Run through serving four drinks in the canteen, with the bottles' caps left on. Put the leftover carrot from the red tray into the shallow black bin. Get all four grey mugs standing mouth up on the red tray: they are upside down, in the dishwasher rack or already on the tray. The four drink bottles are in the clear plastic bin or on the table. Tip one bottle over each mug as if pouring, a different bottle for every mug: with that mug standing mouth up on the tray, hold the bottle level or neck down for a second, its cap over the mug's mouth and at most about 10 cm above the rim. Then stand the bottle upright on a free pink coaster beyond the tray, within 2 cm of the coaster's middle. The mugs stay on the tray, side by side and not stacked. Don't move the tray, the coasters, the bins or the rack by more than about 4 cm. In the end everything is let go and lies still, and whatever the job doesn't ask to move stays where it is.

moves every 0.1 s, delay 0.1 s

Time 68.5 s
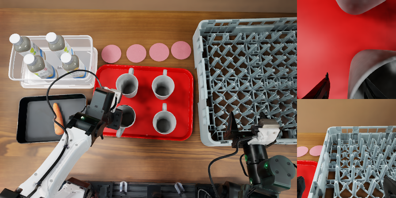C576 R572660279500527596600500500087 L468703284516595526596491473038

L502458502
L499436514507499498500
L495423525514497497500
L473435536523491499540
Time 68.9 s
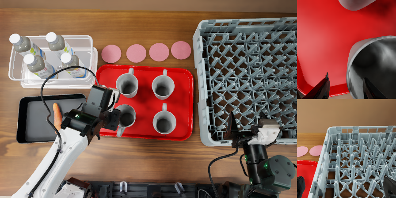C576 R572660279500527596600500500087 L467695282514597521596492474038

L451450547530486501540
L433469551534482503530
L426485547533481504513
L427501538528481505506
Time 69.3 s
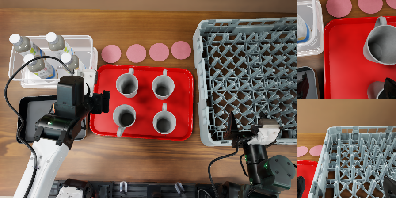C576 R572660279500527596600500500087 L456675299512583555599495485083

L432507535526482504500
L449511524518487503500
L464519513509491502500
L481517505503495501500
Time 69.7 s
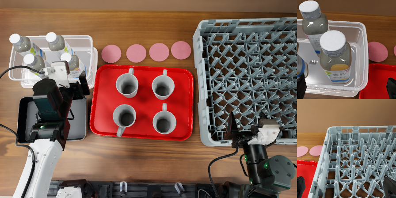C576 R572660279500527596600500500087 L433674315495555583600499507089

L490510501
L494506500
L494504500
L494504500
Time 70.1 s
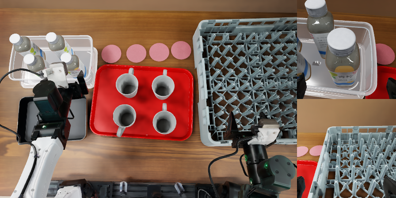C576 R572660279500527596600500500087 L431677316493554584600500509089

L494504500
L495504500
L497502500
hold
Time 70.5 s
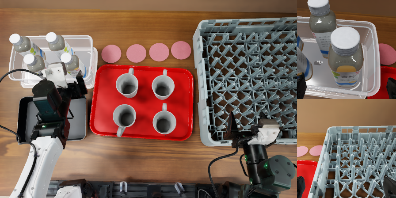C576 R572660279500527596600500500087 L429677316492554584600500510089

hold
hold
L499505506
L498509512
L496517520
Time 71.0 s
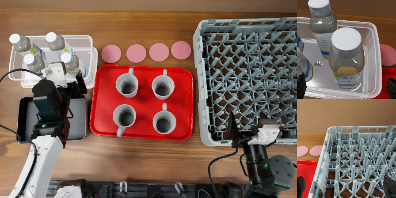C576 R572660279500527596600500500087 L429678318492554584599500510089

L495519526
L494518531
L494512535
L495505532
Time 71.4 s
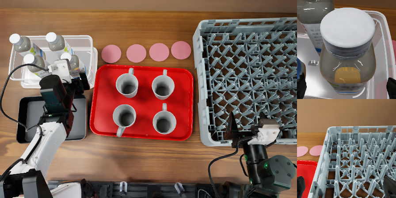C576 R572660279500527596600500500087 L428688323492557582599500510089

L496502528
L497495520
L498490514
L499488510
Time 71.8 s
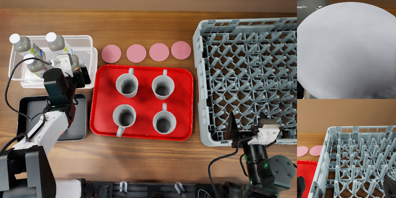C576 R572660279500527596600500500087 L427694330491556582599500510089

L499488509
L499488509
L499488509
L500490507502501500460
L500495504501501500460
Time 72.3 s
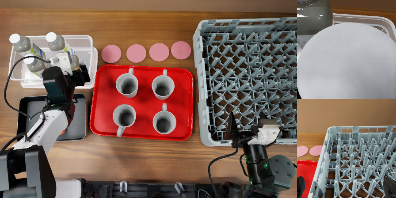C576 R572660279500527596600500500087 L427691332491555583599500510079

L501498502500501500460
L501500500499500500460
L501499500500500500460
L501500500500500500460
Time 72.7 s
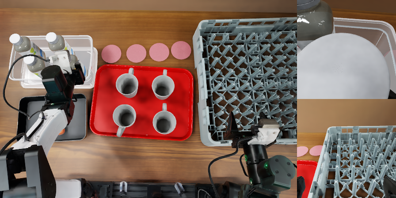C576 R572660279500527596600500500087 L426691333491554583599500510056

hold
L501481502
L501463504
L501441506
L501420511507501501490
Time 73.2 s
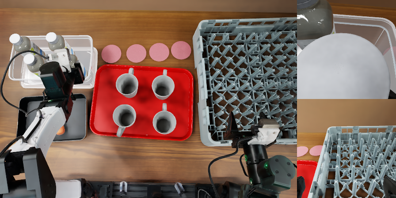C576 R572660279500527596600500500087 L426689332492560579599500510056

L502407513509501502490
L505406511509502503490
L526426496507511518490
L548444484506520532490
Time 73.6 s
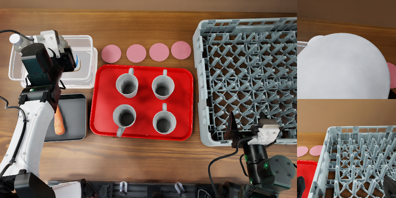C576 R572660279500527596600500500087 L426666336491558581600502509056

L565464473503526543490
L564478467501527549490
L559497468499525552490
L555506472499525554490
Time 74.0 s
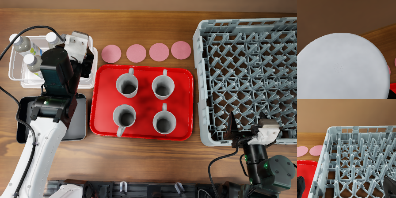C576 R572660279500527596600500500087 L448654328496550587590539482056

L554515479500524554490
L553520483501524555490
L552526487501524555490
L552535491499524556490
